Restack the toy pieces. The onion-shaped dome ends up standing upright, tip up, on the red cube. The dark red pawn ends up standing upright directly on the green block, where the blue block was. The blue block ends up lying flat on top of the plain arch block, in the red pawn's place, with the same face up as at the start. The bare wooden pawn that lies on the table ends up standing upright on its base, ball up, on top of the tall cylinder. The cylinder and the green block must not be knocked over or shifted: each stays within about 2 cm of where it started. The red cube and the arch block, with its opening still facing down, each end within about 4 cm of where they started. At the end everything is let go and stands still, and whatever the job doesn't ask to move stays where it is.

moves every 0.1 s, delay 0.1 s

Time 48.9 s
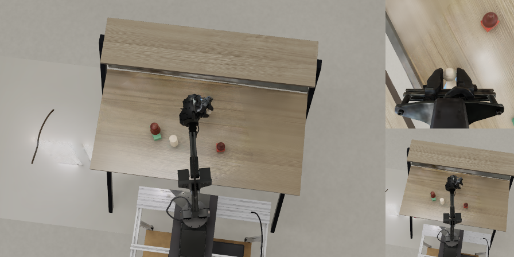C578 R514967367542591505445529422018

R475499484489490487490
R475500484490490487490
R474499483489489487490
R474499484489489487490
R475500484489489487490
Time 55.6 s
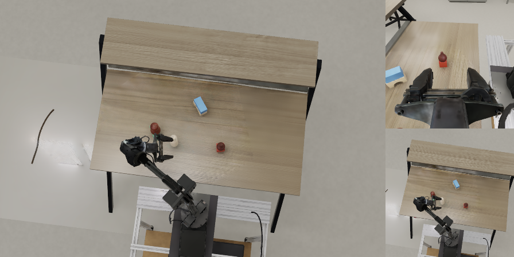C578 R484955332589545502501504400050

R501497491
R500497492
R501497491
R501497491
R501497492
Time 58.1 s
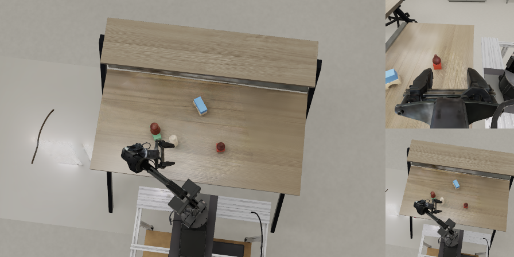C578 R485953326589545503501504400050

done
